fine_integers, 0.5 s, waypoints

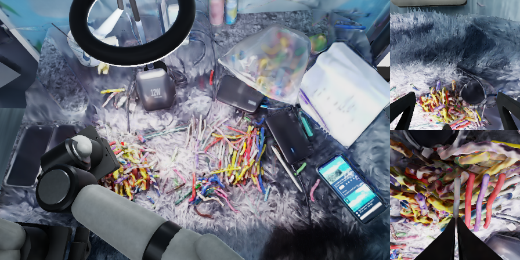R 487 146 72, 18 -9 -98, 82 57 10, 2. L 306 174 154, 3 -2 -100, 2 100 -2, 89. Camera 310 -79 683, 38 6 -92, 5 -100 -5
48678,14598,7189,13719,25979,56,234,30641,17396,15362,382,31106,-304,8932

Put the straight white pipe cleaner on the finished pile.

48678,14598,6989,13700,25973,211,1733,30446,17382,15174,388,31103,-307,8932
